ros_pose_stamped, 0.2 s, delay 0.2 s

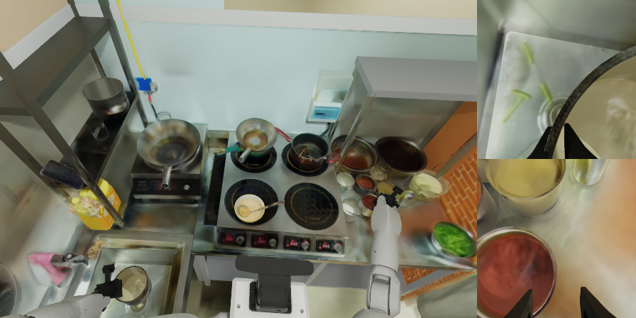R 710 -688 7, 45 -45 -77, -70 -71 0, 34. L 226 635 -66, 51 12 -85, 22 -97 -1, 9. Camera -42 76 1209, 64 3 -77, 7 -100 2
right_pose: {position: {x: 0.7103, y: -0.6875, z: 0.0071}, orientation: {x: 0.871, y: -0.357, z: 0.311, w: 0.128}}
right_gripper: {position: 0.0343}
left_pose: {position: {x: 0.2257, y: 0.6355, z: -0.0664}, orientation: {x: -0.956, y: -0.108, z: -0.270, w: 0.034}}
left_gripper: {position: 0.0089}

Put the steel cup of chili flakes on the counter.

right_pose: {position: {x: 0.7256, y: -0.6986, z: -0.0349}, orientation: {x: 0.873, y: -0.356, z: 0.306, w: 0.129}}
right_gripper: {position: 0.0357}
left_pose: {position: {x: 0.2286, y: 0.6390, z: -0.1443}, orientation: {x: -0.956, y: -0.107, z: -0.271, w: 0.037}}
left_gripper: {position: 0.0000}
